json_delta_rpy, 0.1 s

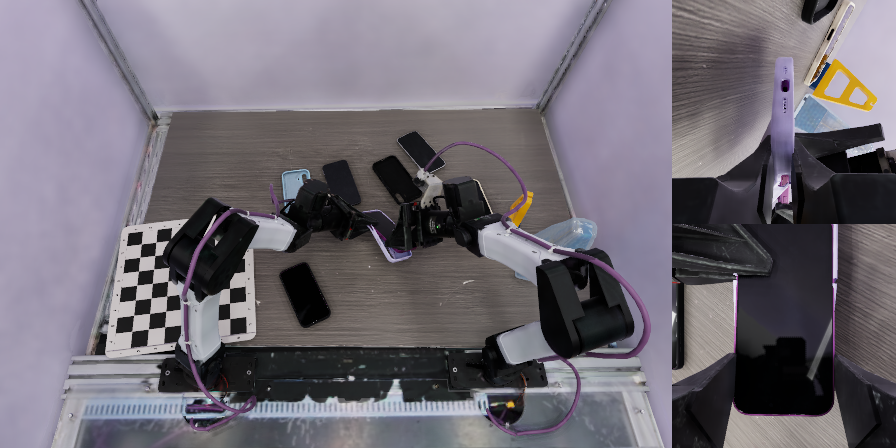R 285 -121 72, 39 66 -64, 43 -74 -51, 72. L 336 -54 58, 40 -76 -52, 45 -33 83, 11. Camera -162 16 953, 48 1 -87, -1 -100 -2

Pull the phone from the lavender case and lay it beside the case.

{"right": {"position": {"x": -0.4, "y": 0.3, "z": 0.1}, "grip": 0.65}, "left": {"position": {"x": 0.0, "y": 0.0, "z": 0.4}, "grip": 0.00}}
